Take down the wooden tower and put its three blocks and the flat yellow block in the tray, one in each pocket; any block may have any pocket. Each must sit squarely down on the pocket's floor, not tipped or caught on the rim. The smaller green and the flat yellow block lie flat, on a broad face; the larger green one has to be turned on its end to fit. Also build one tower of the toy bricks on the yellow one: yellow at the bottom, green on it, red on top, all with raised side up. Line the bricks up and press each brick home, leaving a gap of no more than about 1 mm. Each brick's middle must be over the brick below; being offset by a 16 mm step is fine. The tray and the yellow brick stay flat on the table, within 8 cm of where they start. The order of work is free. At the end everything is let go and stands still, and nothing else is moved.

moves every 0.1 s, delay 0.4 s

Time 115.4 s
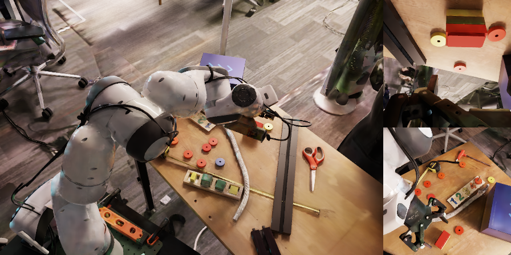C551 R560748474527581551412500547082e464644379

hold
hold
hold
hold
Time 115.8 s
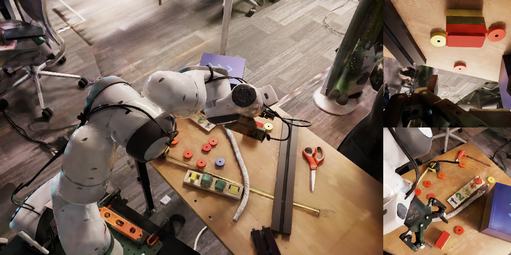C551 R560748474527581551412500547082e464644379

hold
hold
hold
hold
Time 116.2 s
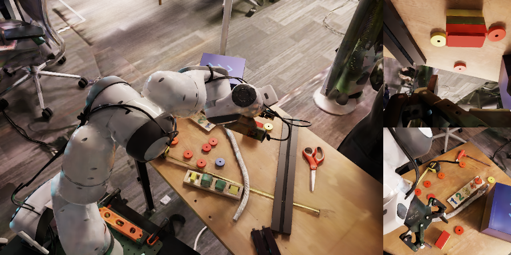C551 R560748474527581551412500547082e464644379

done
